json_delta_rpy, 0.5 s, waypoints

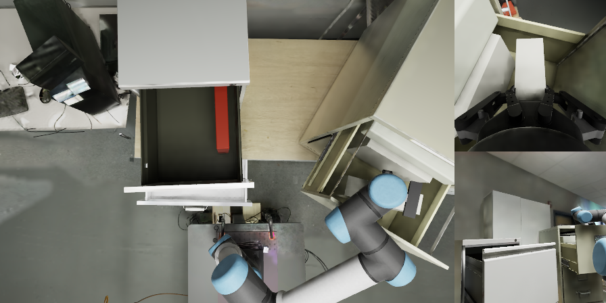R 392 -382 604, -12 -42 -90, -97 26 0, 52. Camera 473 91 1502, 6 0 -100, -1 -100 0

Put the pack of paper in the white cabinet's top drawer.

{"arm": {"position": {"x": 0.5, "y": -0.1, "z": 32.9}, "grip": 0.15}}
